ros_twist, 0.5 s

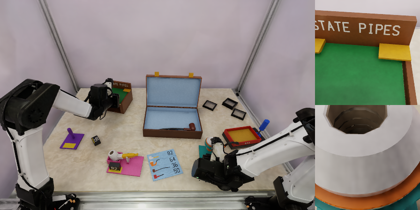R 189 -215 23, 79 -12 -61, -14 -99 1, 44. L 510 256 115, 92 -12 -38, -13 -99 0, 43. Camera -172 28 638, 76 -1 -65, -1 -100 1

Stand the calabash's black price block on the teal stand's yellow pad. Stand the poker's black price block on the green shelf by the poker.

right_twist: {linear: {x: 0.000, y: 0.001, z: -0.002}, angular: {x: -0.01, y: 0.01, z: 0.00}}
right_gripper: {position: 0.060}
left_twist: {linear: {x: 0.000, y: -0.003, z: -0.021}, angular: {x: 0.01, y: 0.03, z: 0.17}}
left_gripper: {position: 0.000}
